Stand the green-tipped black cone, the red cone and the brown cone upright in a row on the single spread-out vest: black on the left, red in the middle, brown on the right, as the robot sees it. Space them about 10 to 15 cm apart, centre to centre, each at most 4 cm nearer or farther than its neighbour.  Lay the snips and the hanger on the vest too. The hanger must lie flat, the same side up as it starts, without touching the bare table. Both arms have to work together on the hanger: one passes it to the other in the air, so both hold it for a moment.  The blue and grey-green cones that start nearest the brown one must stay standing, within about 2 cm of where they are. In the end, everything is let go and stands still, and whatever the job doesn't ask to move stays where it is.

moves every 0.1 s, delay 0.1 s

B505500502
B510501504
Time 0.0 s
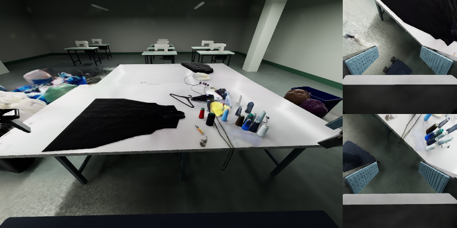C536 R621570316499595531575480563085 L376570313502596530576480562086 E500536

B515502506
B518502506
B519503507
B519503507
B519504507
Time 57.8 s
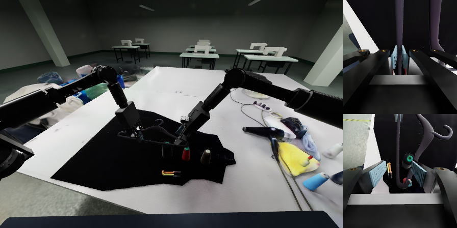C536 R506611348451587507516501599057 L459623356520598496522500598010 E500535

R521495497500501500517 L438522508500501500491
R515497498500501500509 L437526507
R507499499500500500506 L439527507500501500491
R502499500 L439529507
L445534507
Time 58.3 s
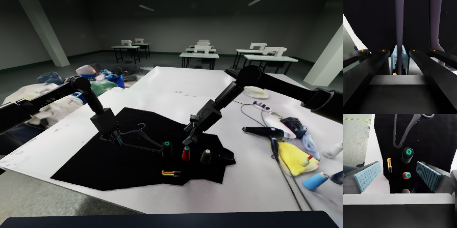C536 R516608347451587507516501599077 L424635359520598495526500596010 E500535

L448539506500500500491
L461542504
L472545503
L485538501
L493529500
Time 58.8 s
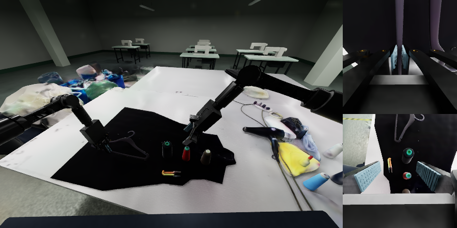C536 R515608347451587507516501599077 L403657361520598495527500596010 E500535

L498517500
L500509500
L500503500
hold
hold
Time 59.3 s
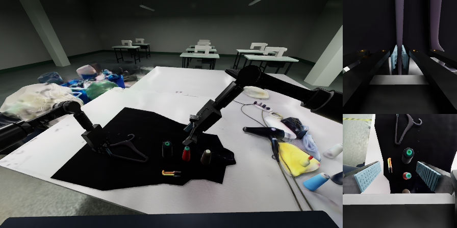C536 R516608347451587507516501599077 L402663361520598495526500597010 E500535

hold
L500500501500501500525
L500500501500502500525
L500492500500501500522
L500484500500500500505
L500472501500500500508
L500464501500500500508
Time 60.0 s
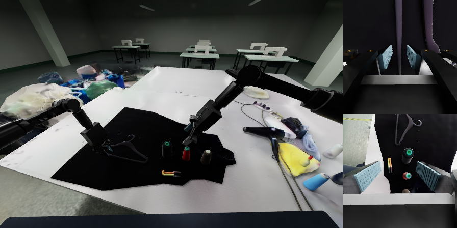C536 R516608347451587507516501599077 L402659362520598495527500596034 E500535

L500463501500501500521
L499465500500501500517
L500466500500500500526
L500466501500500500518
L500474501500501500517
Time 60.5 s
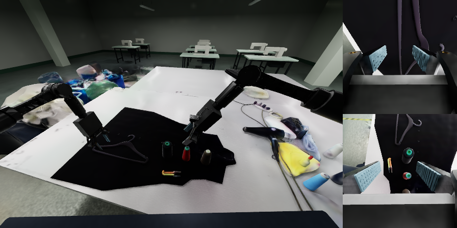C536 R516608347451587507516501599077 L402640362520598495527500596063 E500535

L500483501500501500509
L500492500500501500505
L501497500
hold
hold
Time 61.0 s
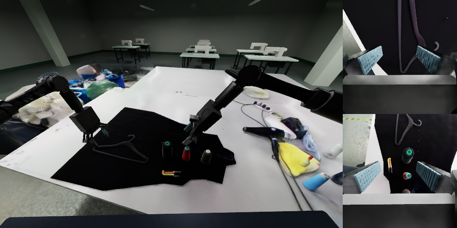C536 R516608347451587507516501599077 L401634362520598495527500596074 E500536

hold
hold
hold
hold
hold
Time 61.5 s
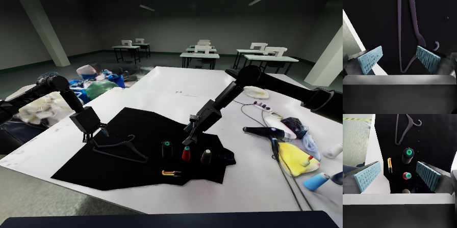C536 R516608347451587507516501599077 L402634362519598494528500596074 E500536

hold
hold
hold
hold
hold
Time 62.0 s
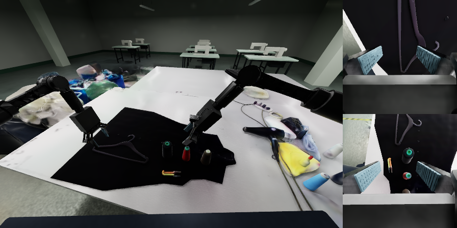C536 R516608347451587507516501599077 L402634362519598494528500596074 E500536

done
